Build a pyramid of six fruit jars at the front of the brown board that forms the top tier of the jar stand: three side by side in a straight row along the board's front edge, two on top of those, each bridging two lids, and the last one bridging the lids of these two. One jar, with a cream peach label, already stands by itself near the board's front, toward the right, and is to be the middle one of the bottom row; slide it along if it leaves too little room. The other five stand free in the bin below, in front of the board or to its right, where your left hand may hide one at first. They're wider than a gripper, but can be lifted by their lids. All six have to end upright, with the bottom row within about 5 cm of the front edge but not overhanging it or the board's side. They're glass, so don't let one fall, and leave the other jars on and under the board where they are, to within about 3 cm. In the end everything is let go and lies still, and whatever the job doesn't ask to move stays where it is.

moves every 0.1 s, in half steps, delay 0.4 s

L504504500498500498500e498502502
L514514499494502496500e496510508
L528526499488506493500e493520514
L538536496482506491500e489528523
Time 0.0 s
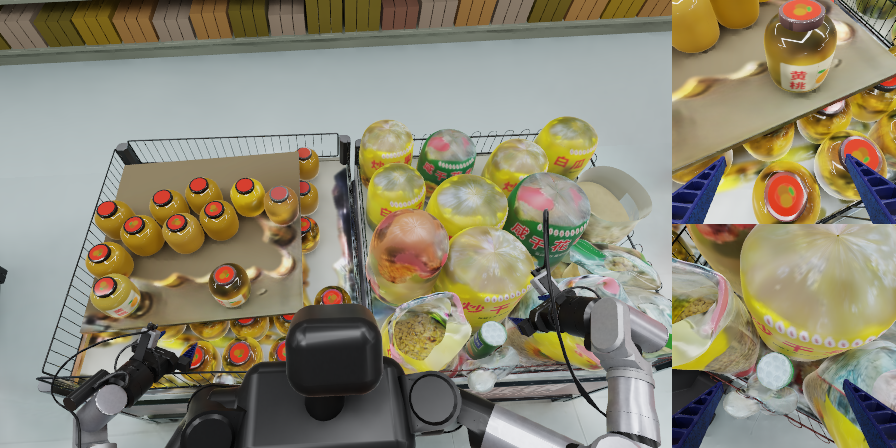C559 R620757339472584547585498553103e610694249 L387787331527558577594500467103e397736219

L538546494474506491500e485534531
L540552494470506491500e484540539
L532554493466502494500e484542545
L522554491462496498500e484542551
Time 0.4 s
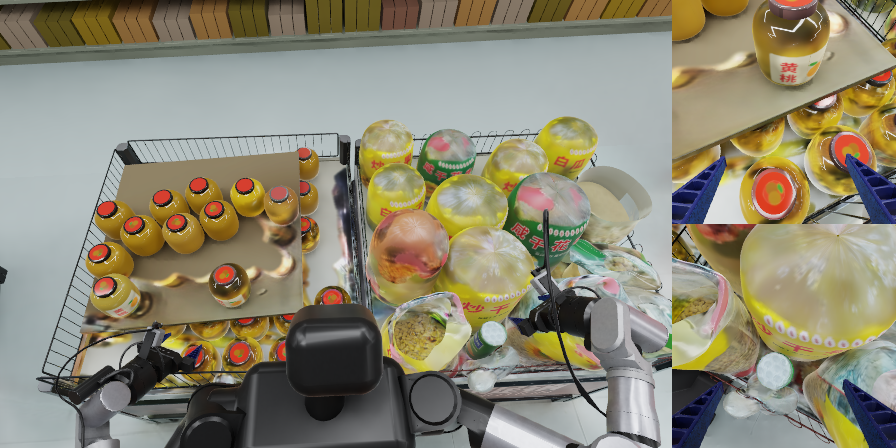C559 R620757339472584547585498553103e610694249 L391791330531563572594493465103e396738221

L510548494462492504500e484540555
L498542494462488510500e485538557
L486534497465482514500e487536561
L476522501469478515500e489532561
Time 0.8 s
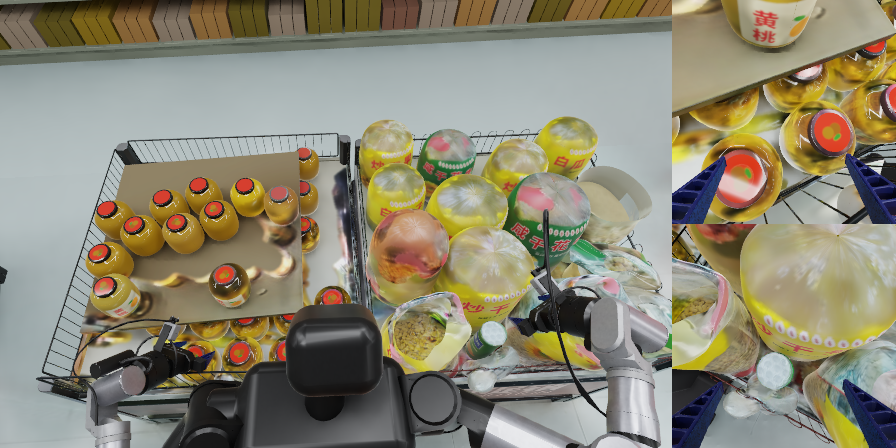C559 R620757339472584547585498553103e610694249 L397803327535577553593480469103e392746230

L468512503473476519500e491526558
L464504508479474521500e490520554
L468498509483474519500e494516548
L472492507487478517500e496512540
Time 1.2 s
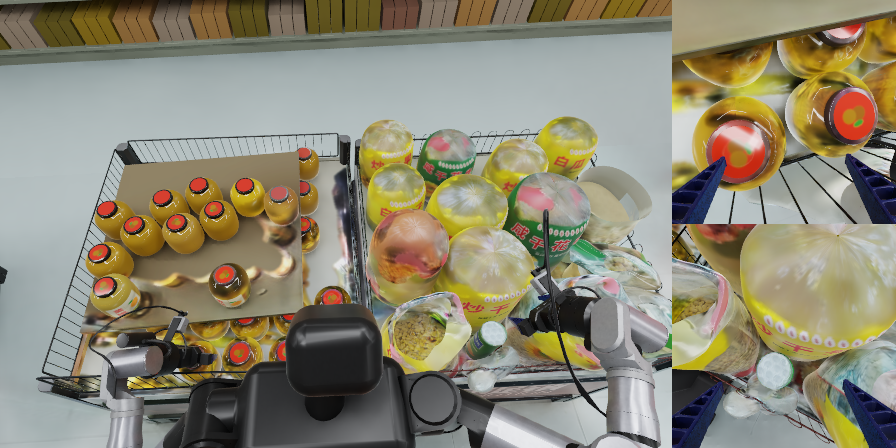C559 R620757339472584547585498553103e610694249 L394812325522592533597481487103e390754241

L480492507493484512500e497508528
L488494505496490508500e499504516
L496498502e498500506
hold
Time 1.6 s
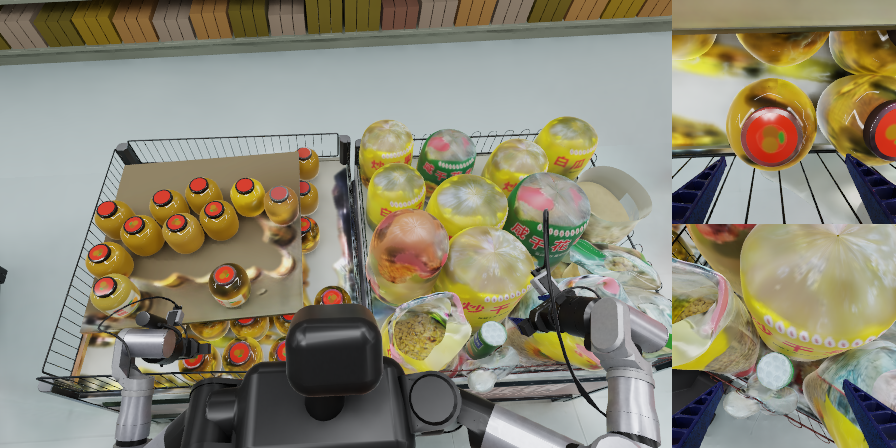C559 R620757339472584547585498553103e610694249 L387813325503598520599495510103e388758252

hold
hold
hold
L500526502e510510496
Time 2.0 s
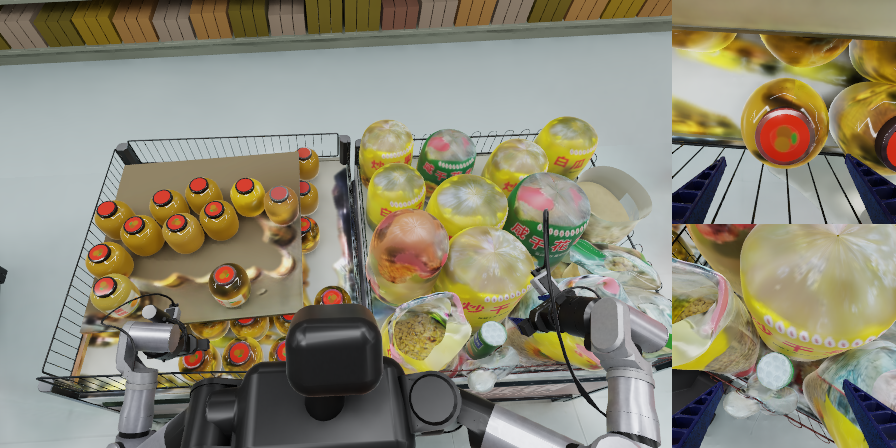C559 R620757339472584547585498553103e610694249 L385812326497599517599500516103e388759256

L500578500e529528487
L504592492e535532484
L505550488e520516489
L502512496
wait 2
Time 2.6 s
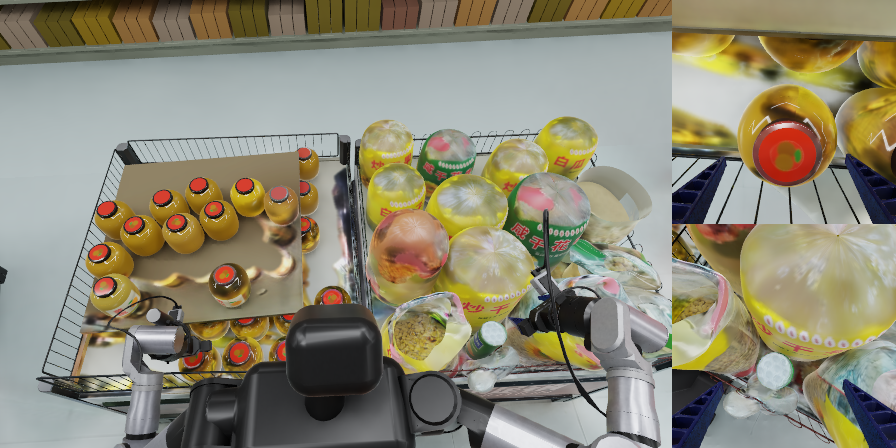C559 R620757339472584547585498553103e610694249 L384819327496598518599501516103e390762255

hold
L500502498500500500460
L500502498500500500460
L500500498500500500460
L500500500500500500460
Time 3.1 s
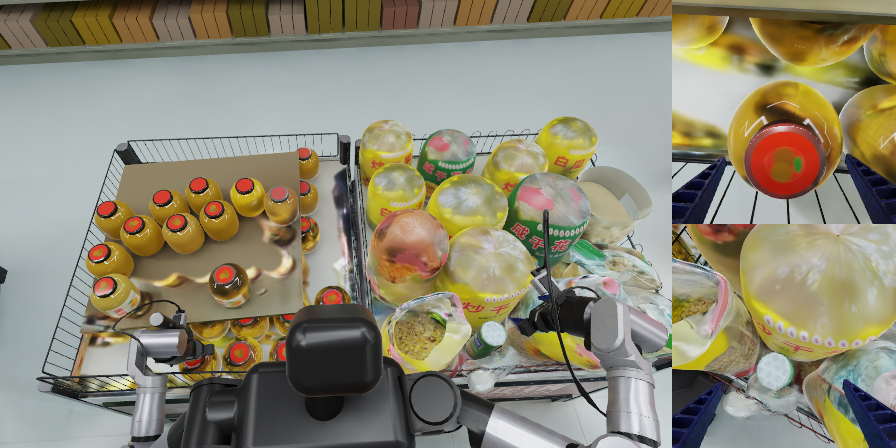C559 R620757339472584547585498553103e610694249 L385825326497598517599500516103e393764254

L500500500500500498460
L500500500500500498460
L500500500500500500460
L500486500
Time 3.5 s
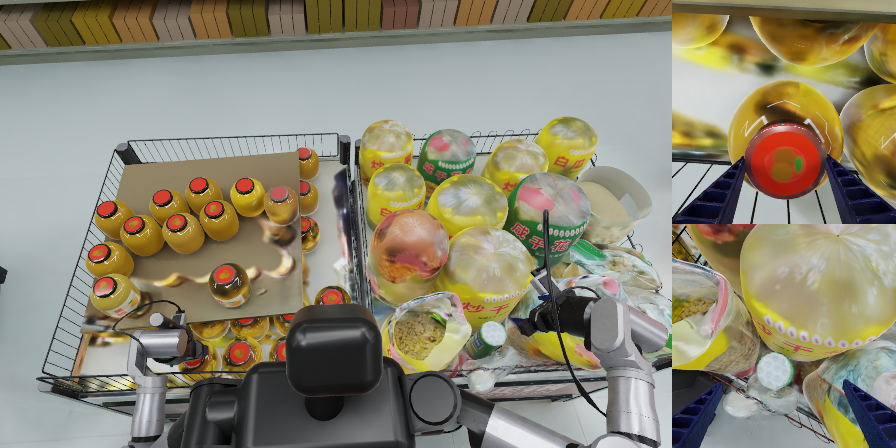C559 R620757339472584547585498553103e610694249 L384825326497598517599500516068e393764253

L500472500
L498440504e462460502
L492418510e448442504
L490408508
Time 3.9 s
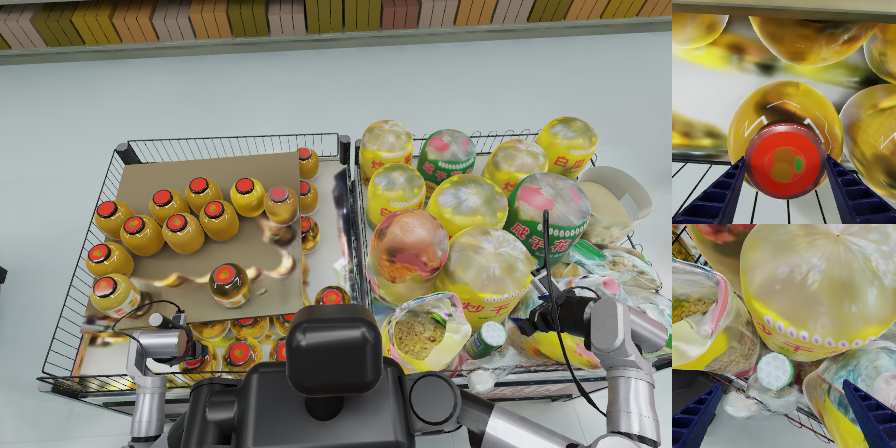C559 R620757339472584547585498553103e610694249 L385825325498599517599500516068e392763253

L492404504
L485404519e455438520
L475406531506502504490e449424526
L466414538
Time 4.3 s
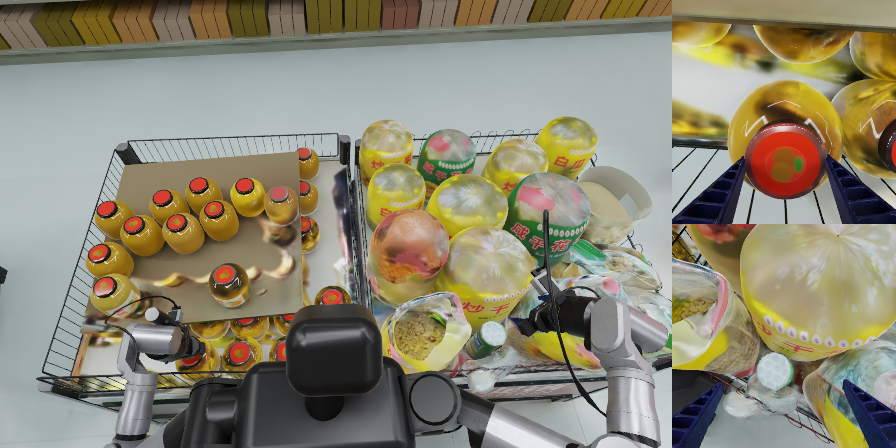C559 R620757339472584547585498553103e610694249 L385814325498599516599499517068e385756254

L466418546
L477424565e467422558
L485430575e469408559
L491444570
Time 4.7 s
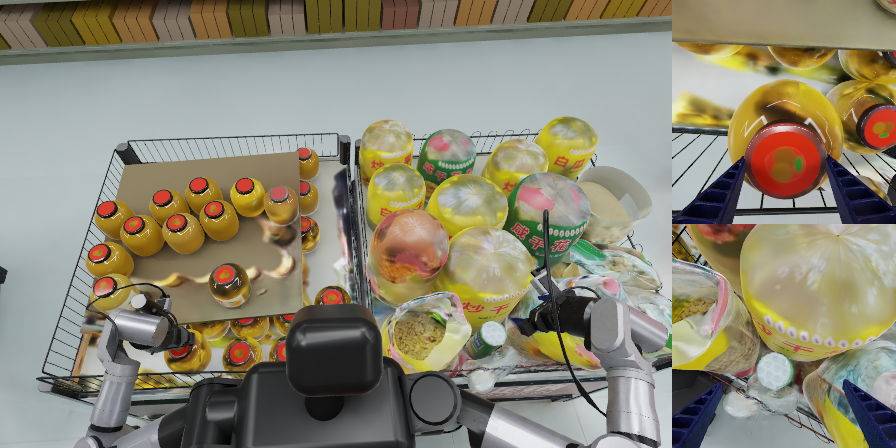C559 R620757339472584547585498553103e610694249 L383796327498599516599500516068e377744259

L495452566
L500470542e493450532
L499484518e496468506
L496494502
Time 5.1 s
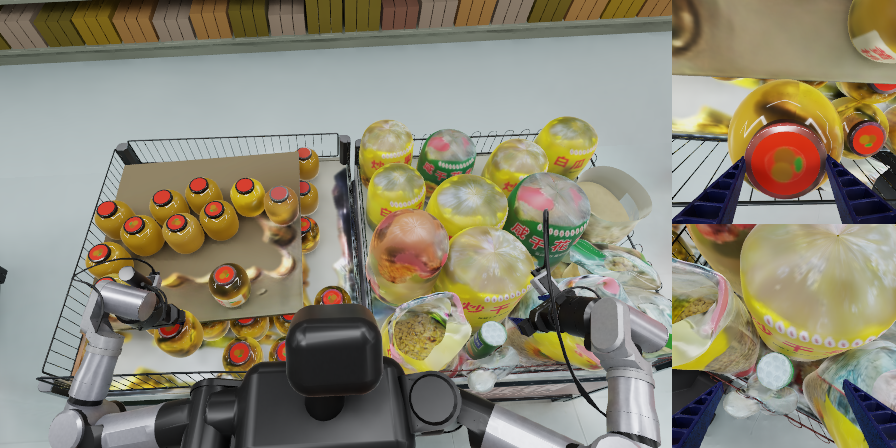C559 R620757339472584547585498553103e610694249 L379782339497599516599500516068e371730269

L496494504
L498492504
L500494504
L500496504
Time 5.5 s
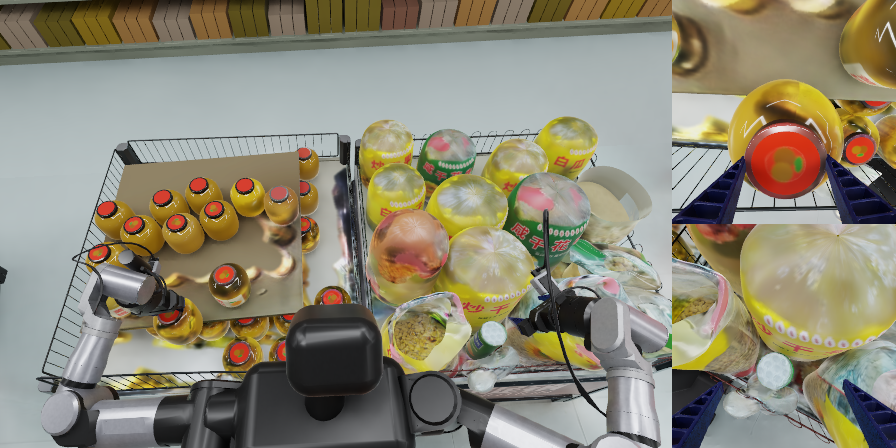C559 R620757339472584547585498553103e610694249 L379778345497599517599500516068e370723275

hold
hold
hold
hold
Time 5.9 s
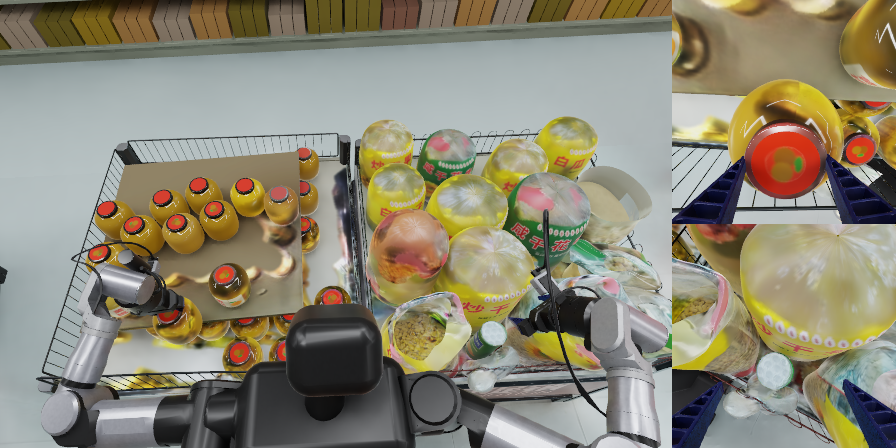C559 R620757339472584547585498553103e610694249 L379778346497598517599500516068e370722276

L498500504500498498490e500500506
L497506518e503506516
L494514536502498496490e505514530
L494520550502496494490e508520542
L497522560502496494490e512520553
L499522568e517518561
L501522572e521512567
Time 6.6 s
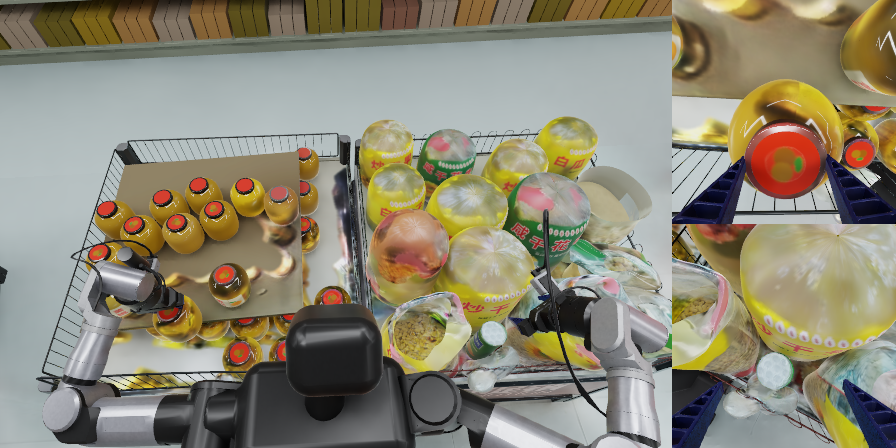C559 R620757339472584547585498553103e610694249 L378778348498598517599499517068e371723278

L503518570500502500490e523506567
L505510564498504502490e525500565
L502504554498504504490e525494557
L502500542498502506490e520492543
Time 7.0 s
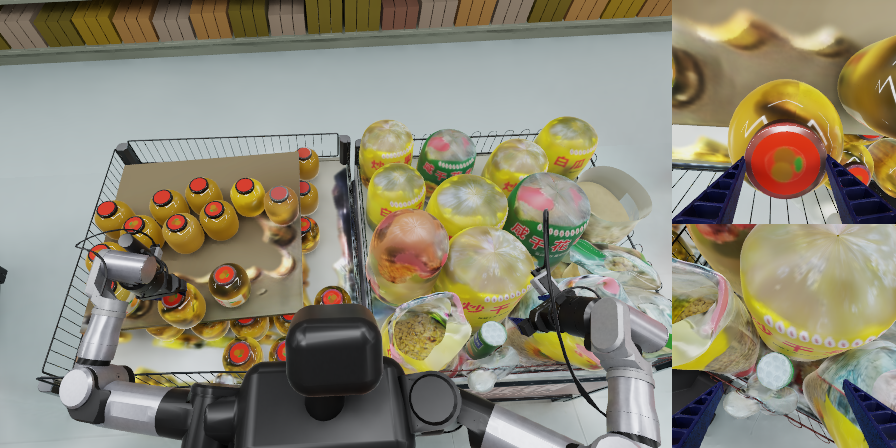C559 R620757339472584547585498553103e610694249 L377783361500598518598496519068e374727289

L501498526e513494525
L502498510e504498510
hold
hold
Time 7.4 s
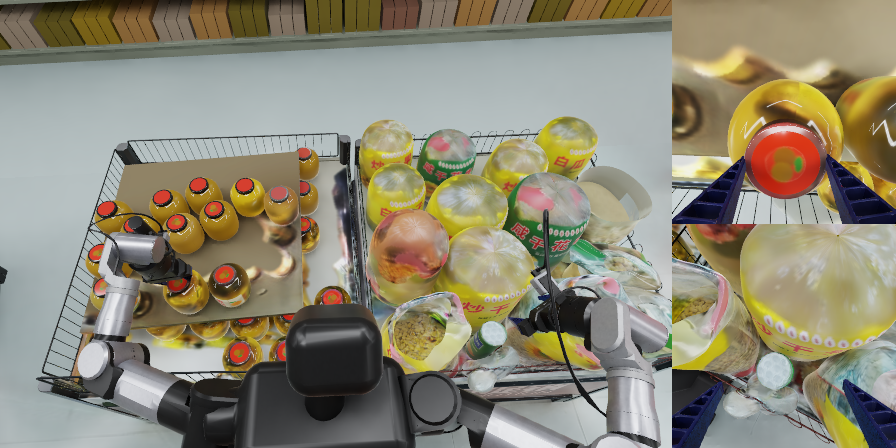C559 R620757339472584547585498553103e610694249 L377785373498599517599499517068e378727301

hold
hold
L502504502
L502506500
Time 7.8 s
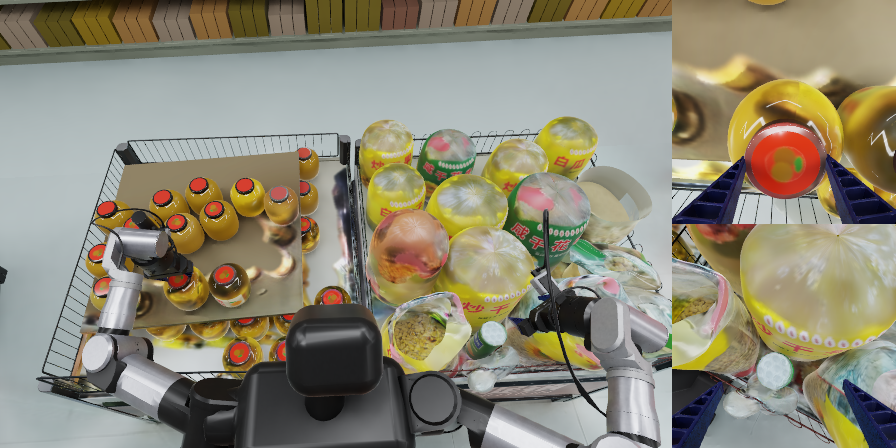C559 R620757339472584547585498553103e610694249 L377785375497599517599500517068e379726304

L502508500
L500508500
L500508500e494484494
L500508500e494482492
L496504498
L498504502
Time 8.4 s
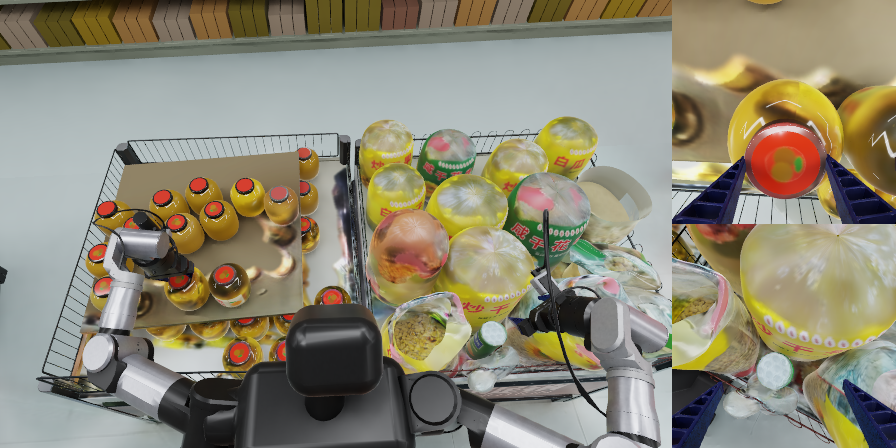C559 R620757339472584547585498553103e610694249 L377786375497599517599500516068e379726303

L500504500
hold
hold
hold
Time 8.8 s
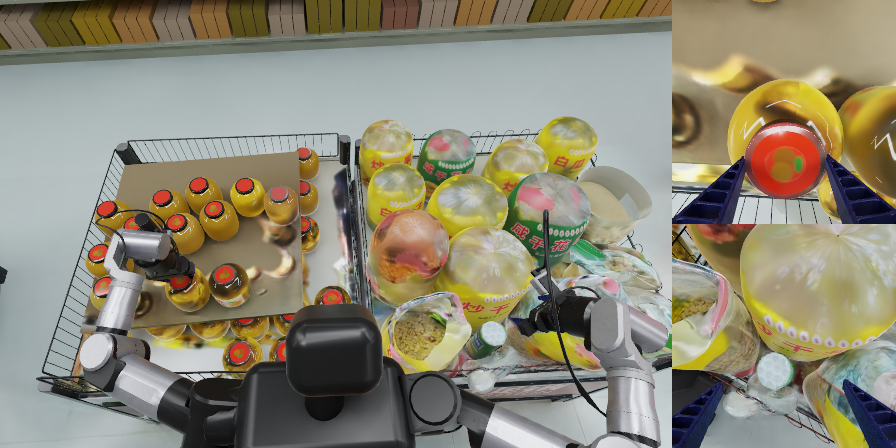C559 R620757339472584547585498553103e610694249 L377788375497599517599500516068e379724303

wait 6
L498502498500500500536
L498500498500500500536
L500500498500500500528
L502498500500502500508
L508478494
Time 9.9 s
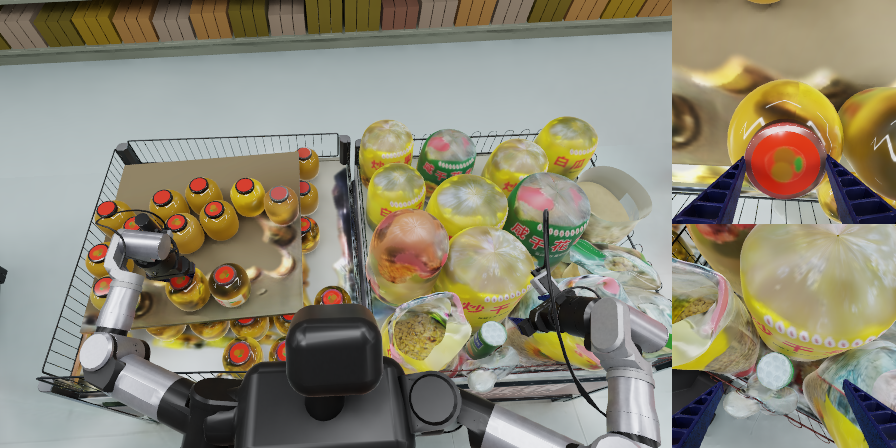C559 R620757339472584547585498553103e610694249 L377788376497598517599500516071e379724303

L513456487
L539440466
L559438443e474442453
L567442433e478432449
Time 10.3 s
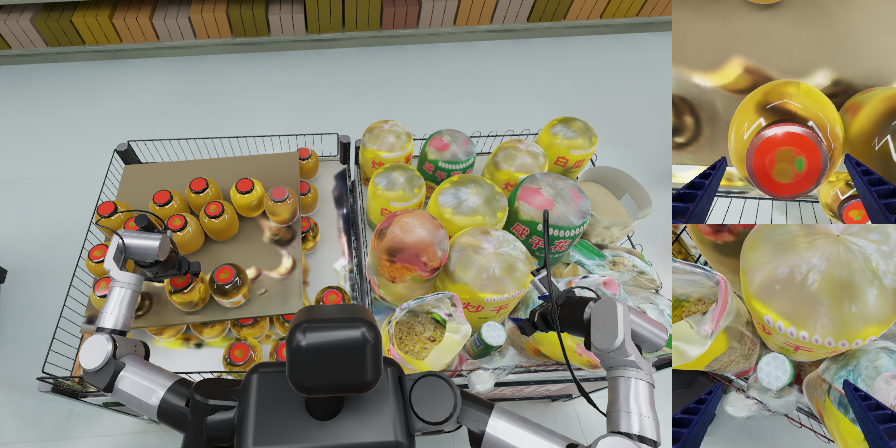C559 R620757339472584547585498553103e610694249 L377787375497599517599500516102e378724302

L565444431
L540470460
L510492490
hold
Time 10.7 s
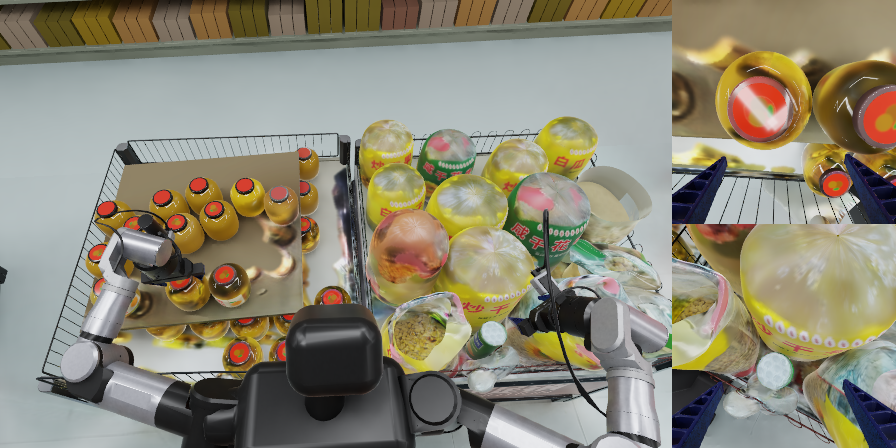C559 R620757339472584547585498553103e610694249 L386775366498598517598499517102e375716296

hold
hold
L504508498e500506504
L518526497496498498500e503518512
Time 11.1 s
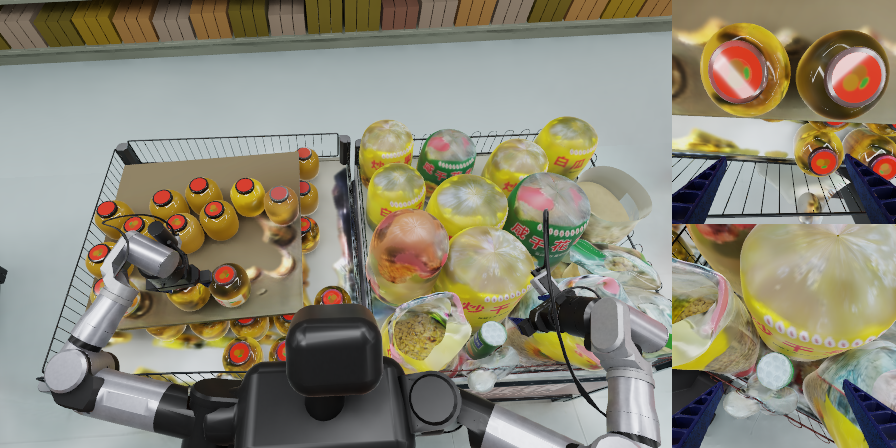C559 R620757339472584547585498553103e610694249 L393769360497598518599500516102e373710291

L540552498492498496500e507536526
L560572497488502497500e514552539
L584586492486504497500e522564547
L604594489488506499500e533572555
L623596484488510501500e545578560
L641590478490512500500e559578563
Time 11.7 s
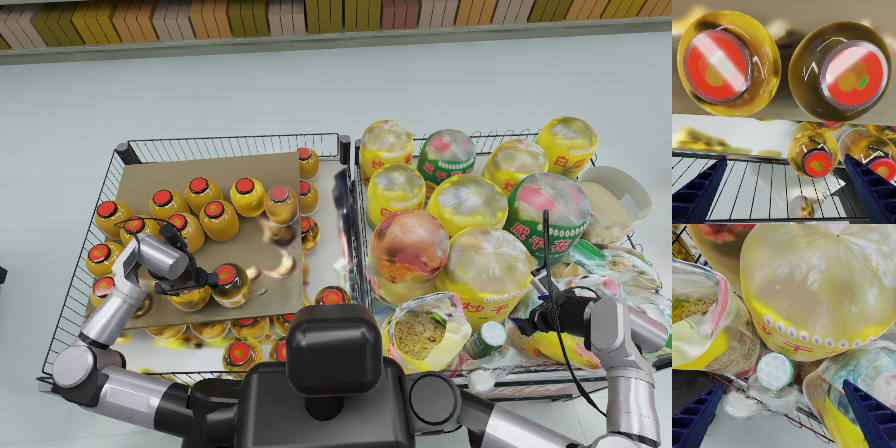C559 R620757339472584547585498553103e610694249 L398777360498599514598499517102e375715295

L653580473494516500500e571574563
L661570465496518502500e583570560
L662556459500520502500e593562556
L658542453504522500500e594554548
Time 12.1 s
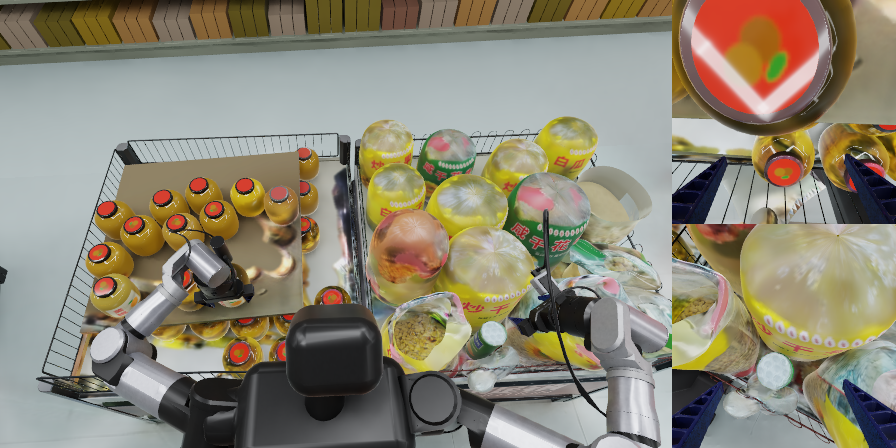C559 R620757339472584547585498553103e610694249 L421797357499600505599500514102e383731307

L648530449508522500500e594544538
L634518448510522500500e591534530
L616510449510520498500e581524522
L592504456510516496500e567518515
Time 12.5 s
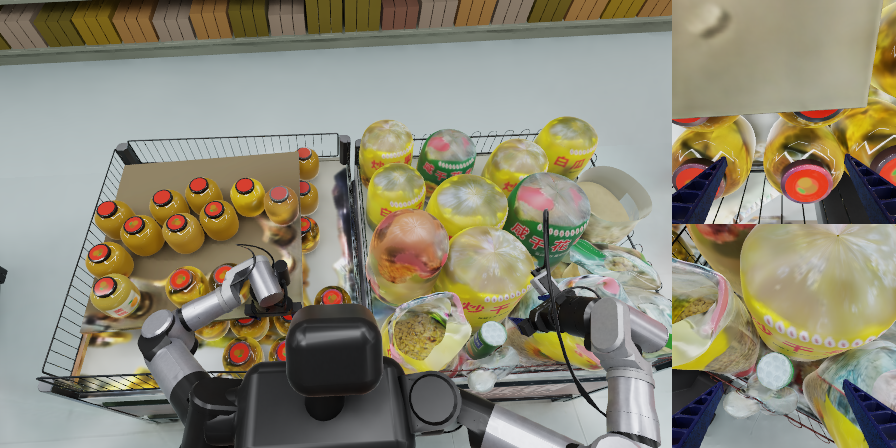C559 R620757339472584547585498553103e610694249 L455811350498600504600502503102e401745319

L566500465508512498500e550512510
L539498478504508500500e532506507
L516500493e512502503
L502500500
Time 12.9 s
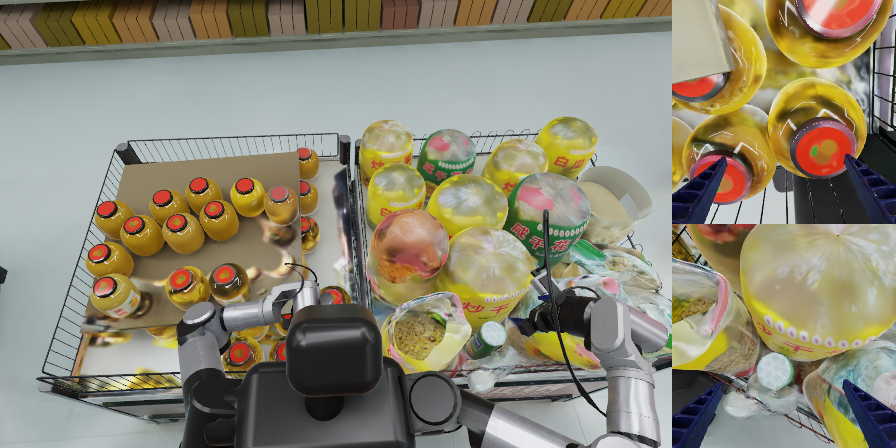C559 R620757339472584547585498553103e610694249 L481815340501599511599500489102e418752325

hold
hold
hold
L502522500e498510492
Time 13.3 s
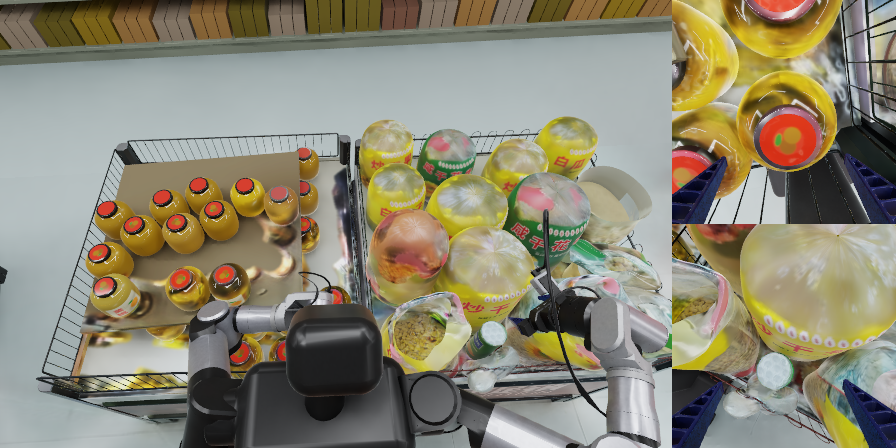C559 R620757339472584547585498553103e610694249 L488815336502599514599500485102e425754326

L504562498e497526480
L502574490e497530476
L498542490e497516486
L500510496
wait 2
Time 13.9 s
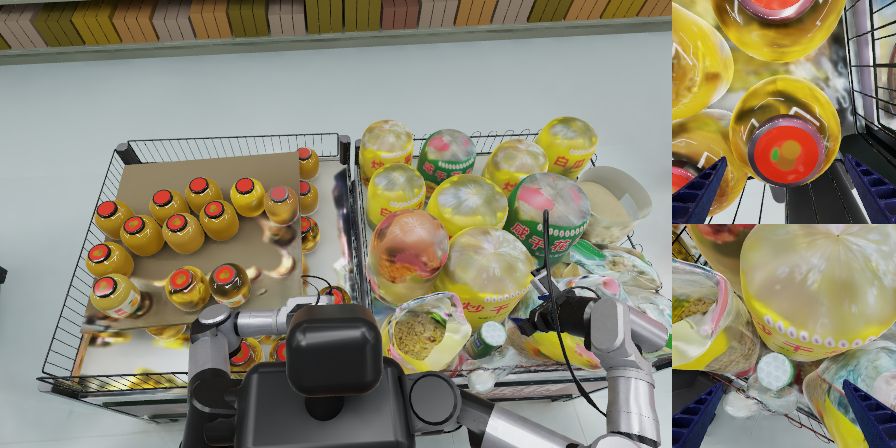C559 R620757339472584547585498553103e610694249 L489822336502599515599500484102e425756324

hold
L502500500500500498460
L502500500500500498460
L500500500500500500460
L500500500500500500460
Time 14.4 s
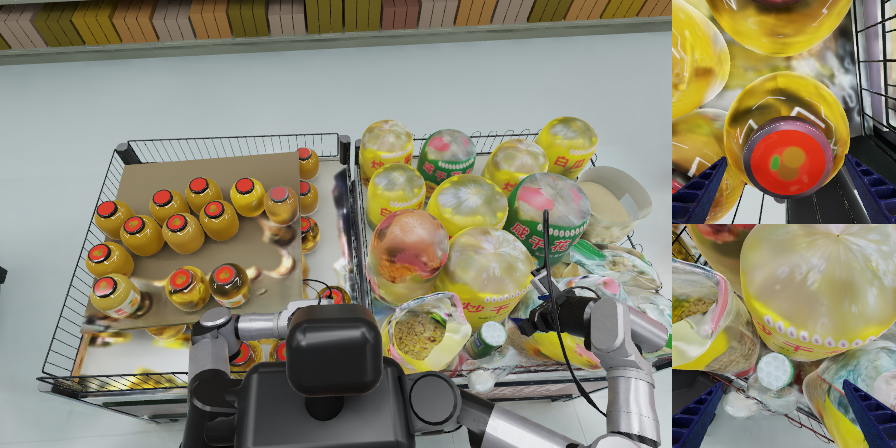C559 R620757339472584547585498553103e610694249 L488826336502599514599501485102e424758323

L500500500500500500460
L500500500500500500460
L500500500500500500460
L500486500
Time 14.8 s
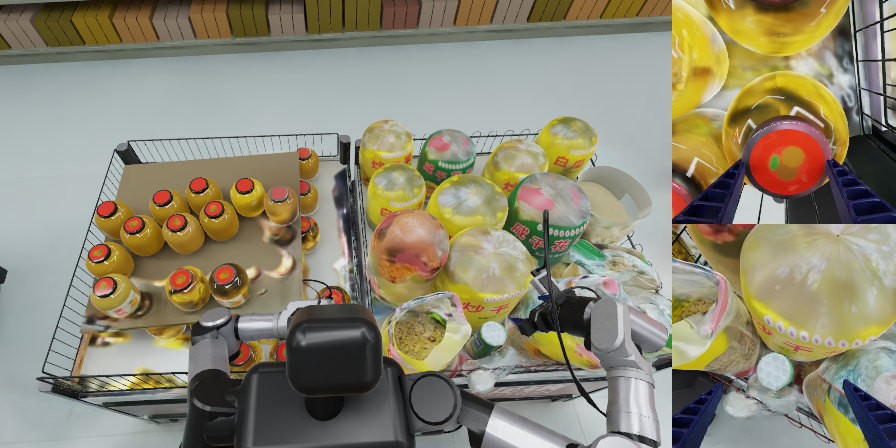C559 R620757339472584547585498553103e610694249 L489826335502599514599500485068e424758322

L500472500
L504442504e500454534
L506418510e500434546
L505406512
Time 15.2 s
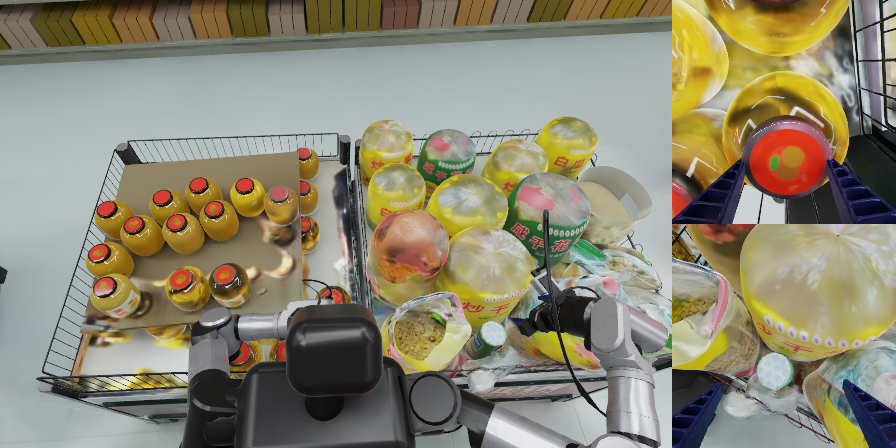C559 R620757339472584547585498553103e610694249 L489826335502599514599500485067e424758322

L502402510
L501406528e498424534
L496412546e490410535
L487418567506498500490
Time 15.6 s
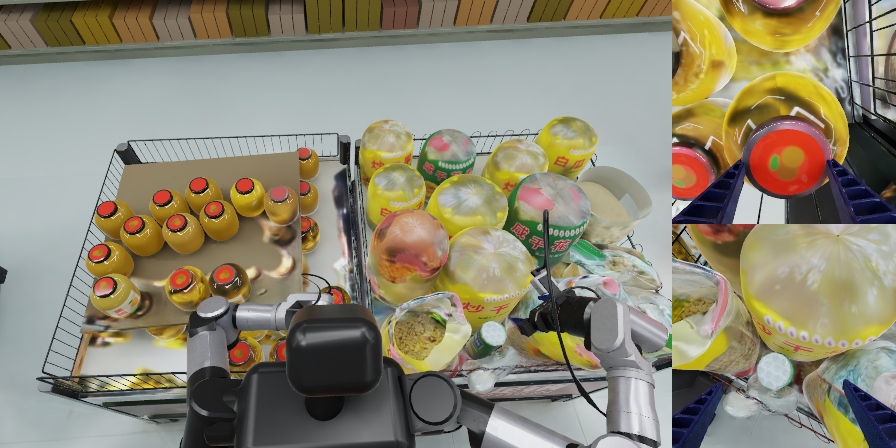C559 R620757339472584547585498553103e610694249 L488814334501599512599501485067e424749328

L485426569
L473432569e472426509
L465434568e462420504
L461444564
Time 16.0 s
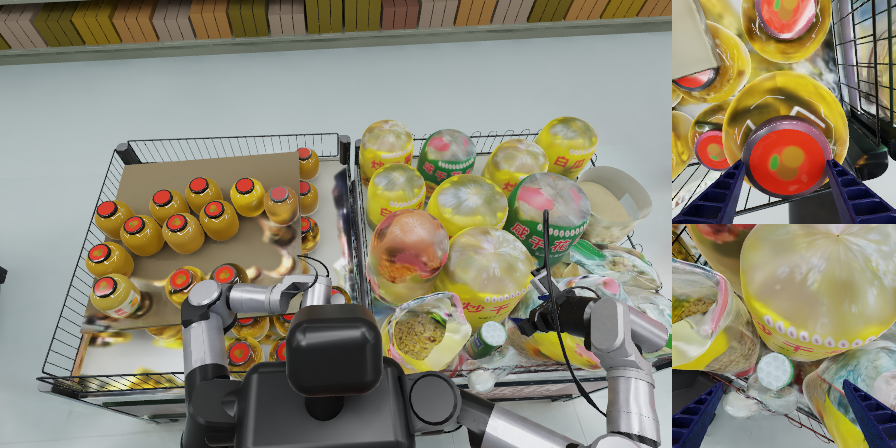C559 R620757339472584547585498553103e610694249 L487798338501599512599501484067e424737334

L464452556
L481470533e482464495
L497484514e492472498
L502494502
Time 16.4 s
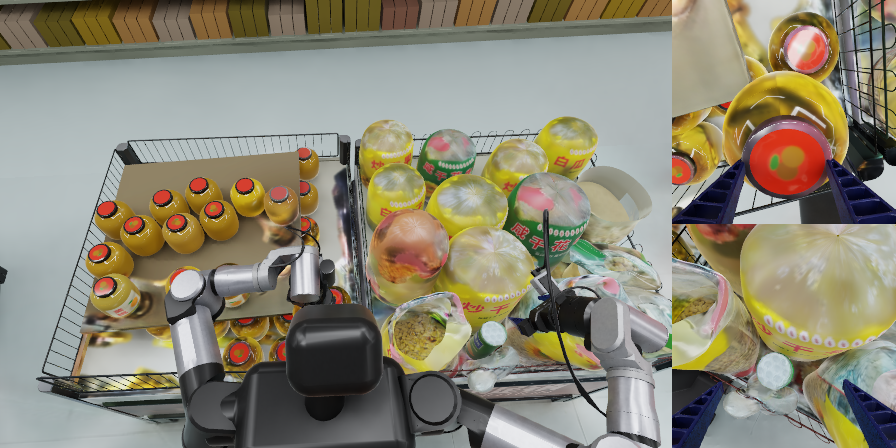C559 R620757339472584547585498553103e610694249 L480784352501599513599501484067e418722336

L500494504
L502494504
L502494504
L502494504
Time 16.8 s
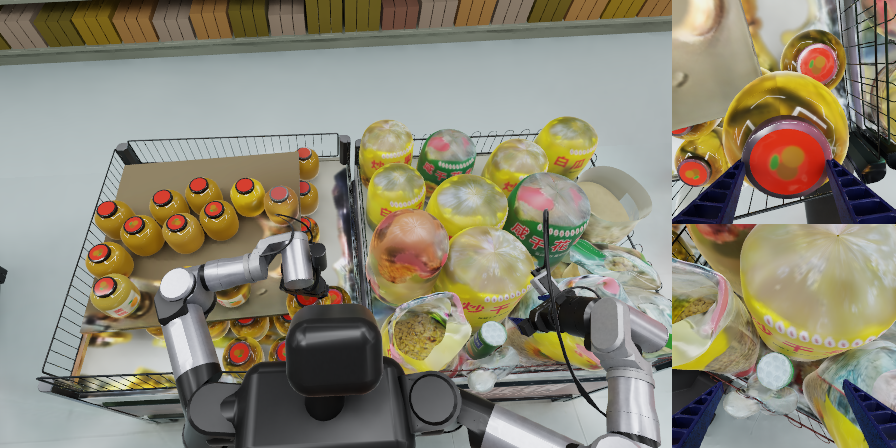C559 R620757339472584547585498553103e610694249 L477780357501599513599501485067e415717335

L502496502
L502496502
hold
hold
hold
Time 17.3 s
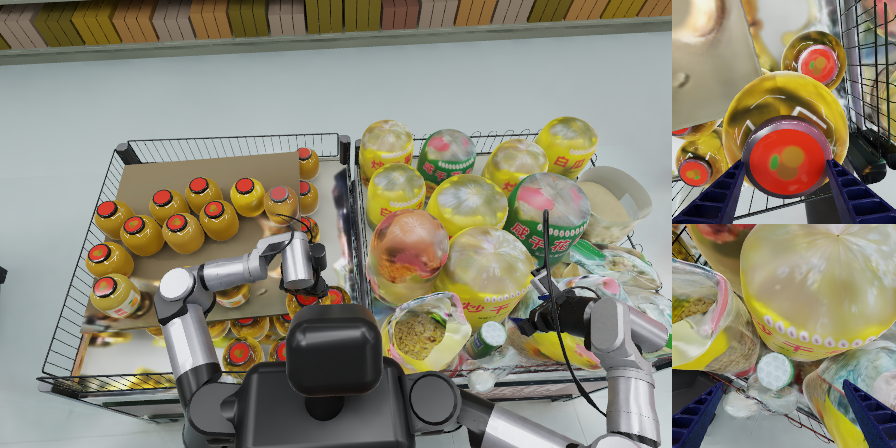C559 R620757339472584547585498553103e610694249 L477779357501599513599501485067e415717335

hold
L492502506e494498498
L475510523498502500490e484494493
L450520544496500500490e471488487
L427526559e461484484
L409524570e459482480
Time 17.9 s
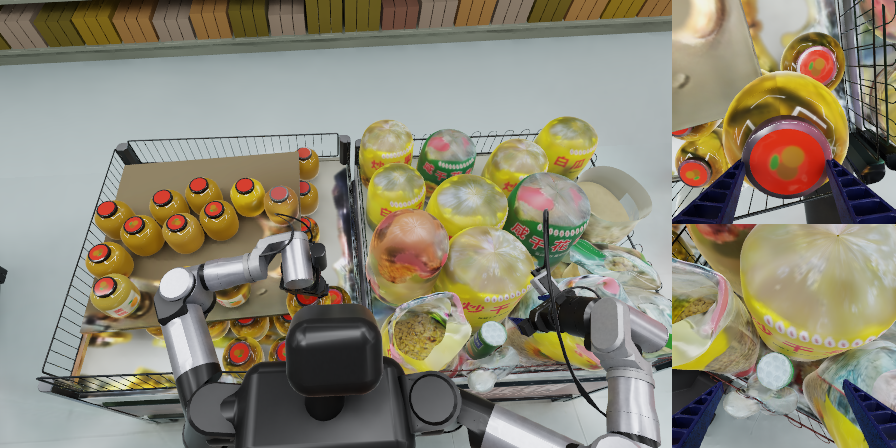C559 R620757339472584547585498553103e610694249 L477779358502599514599500485067e414716335

L397522573e459480478
L397516567e463482478
L410510552502496502490e471486481
L443506533e481492487
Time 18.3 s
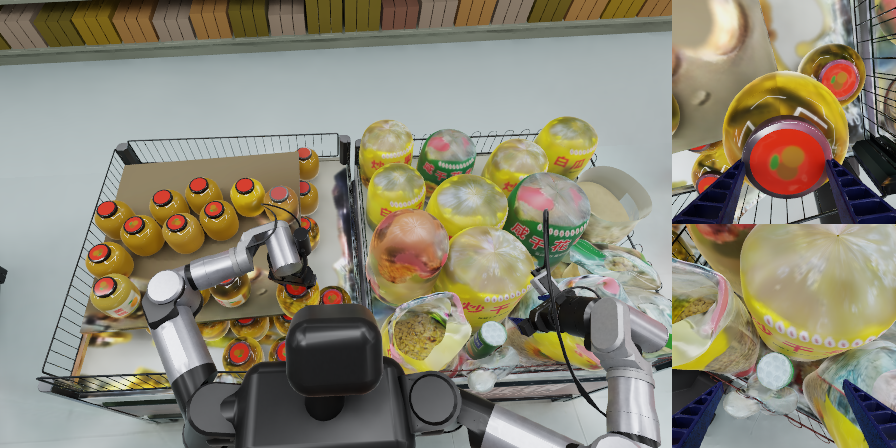C559 R620757339472584547585498553103e610694249 L466783368503599512599499483067e408714332

L478504511e492496494
hold
hold
hold
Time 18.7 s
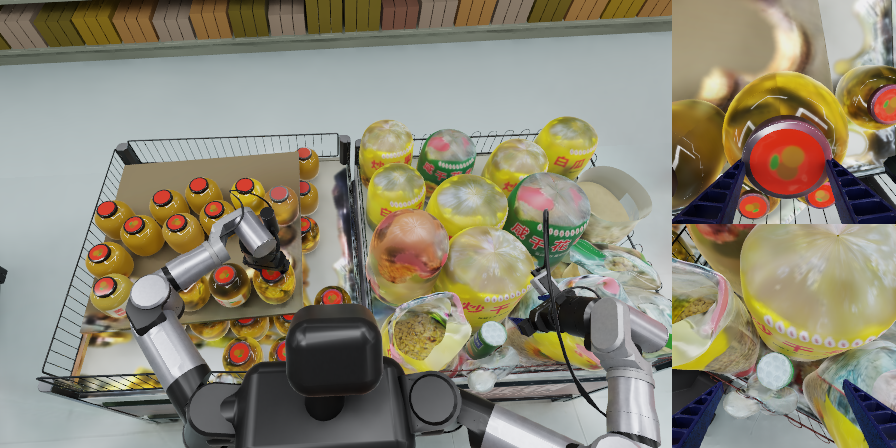C559 R620757339472584547585498553103e610694249 L447785380502599513599500484067e402711328

hold
L500502500
L500506500
L500508500
L500510500
L500512498
L500510498
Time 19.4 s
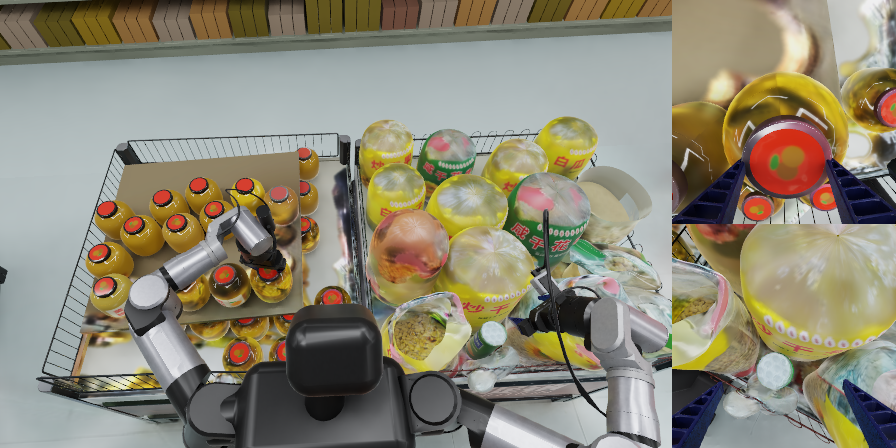C559 R620757339472584547585498553103e610694249 L445786381502599513599500485067e401710328

L500510498
L500512498
L500510498
L500506498
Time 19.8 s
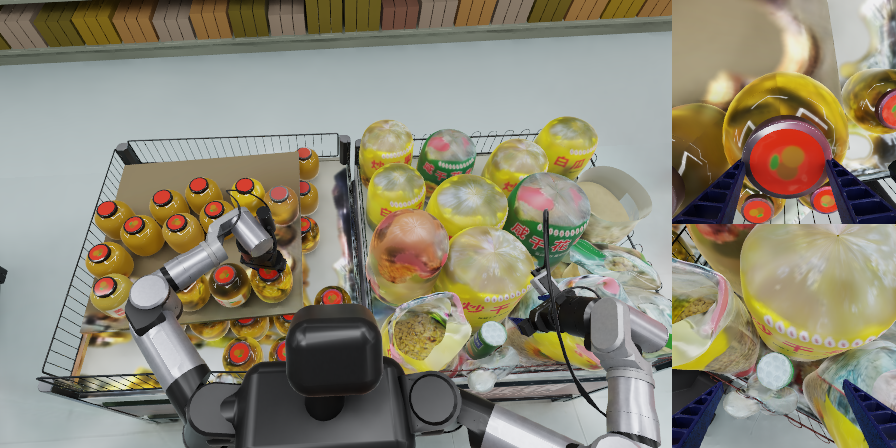C559 R620757339472584547585498553103e610694249 L445787381502599513599500485067e401711328

L500504498
L500504498
L500504498
L500504498
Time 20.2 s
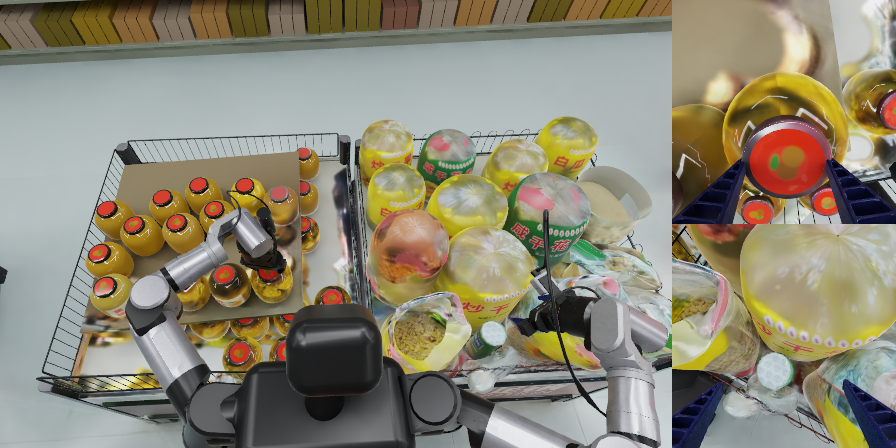C559 R620757339472584547585498553103e610694249 L445788381502599513599500485067e401711328

L500504498
L500504498
hold
L500502498500500500536
L500502498500500500536
L500502498500500500529
L498500498500500500509
L501484482514500497500
L502470466526500495500
L508466452530504495500
